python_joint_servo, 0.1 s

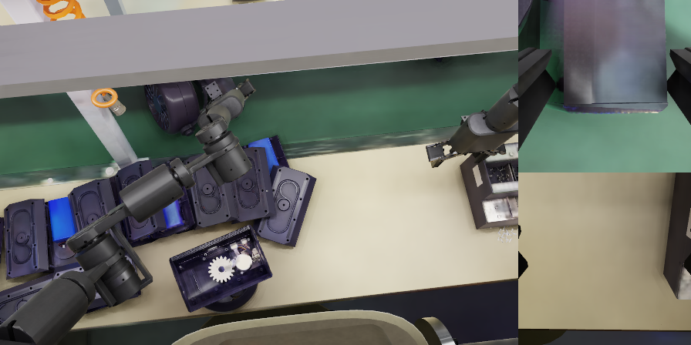R joints -50 60 86 -105 42 139 17, 402 -411 185, 1 1 -100, 1 -100 -1, 78. L joints -129 -109 152 -58 4 71 -94, 639 48 108, 60 -10 -80, 34 -87 36, 61. Camera 60 37 1232, 32 -3 -95, -10 -99 0
right.servo_j([-0.880, 1.050, 1.493, -1.834, 0.733, 2.421, 0.302])
right.gripper.move(0.078)
left.servo_j([-2.260, -1.904, 2.659, -1.010, 0.071, 1.241, -1.637])
left.gripper.move(0.061)

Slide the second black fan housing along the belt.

left.servo_j([-2.262, -1.905, 2.663, -1.008, 0.068, 1.239, -1.643])
left.gripper.move(0.077)
